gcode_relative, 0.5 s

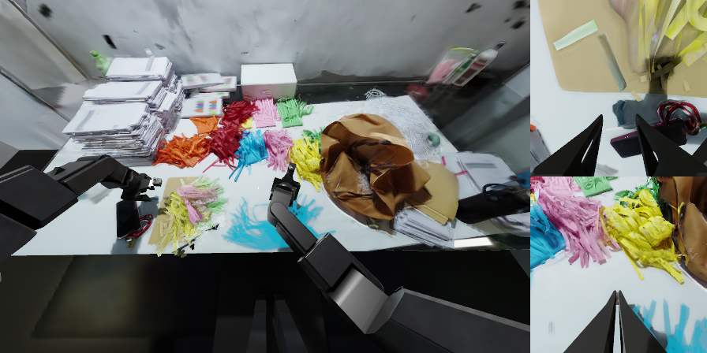R 514 -72 67, 70 -26 -67, -35 -94 1, 4. L 465 525 44, 0 -4 -100, -99 -13 0, 50. Base. Camera 218 27 641, 49 0 -87, 0 -100 0

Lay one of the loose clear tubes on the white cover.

T1 G91 G1 X0.2 Y69.8 Z-34.2 A0.4 B0.5 C10.4 S0.0
T2 G91 G1 X0.0 Y0.0 Z0.0 A0.0 B0.0 C0.0 S49.9
